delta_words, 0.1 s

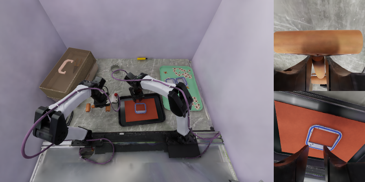R 21 786 379, -8 99 12, 94 4 35, 31. L -221 766 333, 25 97 0, 8 -2 -100, 23. Camera 862, 2 86 50, 100 -2 0

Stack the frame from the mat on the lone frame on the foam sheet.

R left 13 down 17 near 31 tipnear 8 cw 17 tipright 4 close 2 L right 5 down 5 near 2 cw 1 tipright 2 close 23
